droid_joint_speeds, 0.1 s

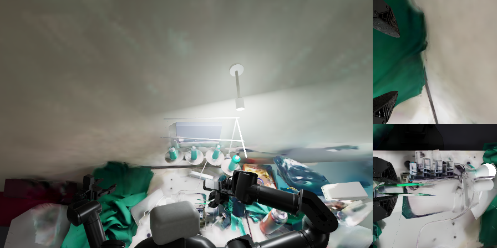R joints 40 -108 -48 -143 -70 53 31, 307 -173 277, 5 38 -92, 99 -13 0, 21. L joints -6 20 33 -117 -26 57 -78, 477 449 228, 76 -29 -58, -36 -93 0, 92. Camera -69 -56 1338, 68 0 -73, -2 -100 -2

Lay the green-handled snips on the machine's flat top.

[0.35, -0.65, -0.18, 0.45, -0.21, -0.24, -0.22, 1.00, 0.00, 0.00, 0.00, 0.00, 0.00, 0.00, 0.00, 0.00]
